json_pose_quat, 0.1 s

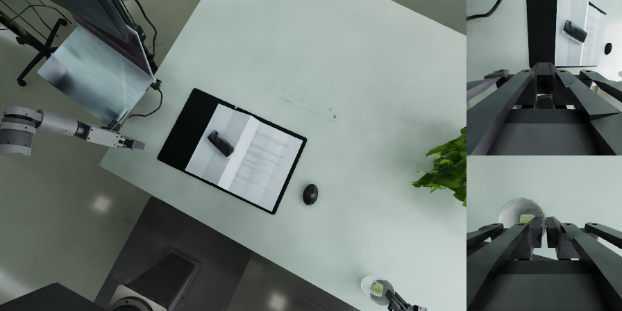R 305 -691 108, 32 17 -93, 18 -98 -11, 7. L 376 257 172, 21 -44 -88, 1 -89 45, 0. Camera 328 -112 1084, 16 8 -98, 44 -90 0
{"right": {"position": [0.305, -0.691, 0.108], "rotation": [0.071, -0.980, -0.078, -0.170], "gripper": 0.007}, "left": {"position": [0.376, 0.257, 0.172], "rotation": [0.229, 0.968, 0.030, 0.099], "gripper": 0.000}}

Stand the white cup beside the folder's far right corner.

{"right": {"position": [0.319, -0.680, 0.107], "rotation": [0.074, -0.979, -0.079, -0.174], "gripper": 0.006}, "left": {"position": [0.379, 0.259, 0.173], "rotation": [0.235, 0.966, 0.029, 0.106]}}
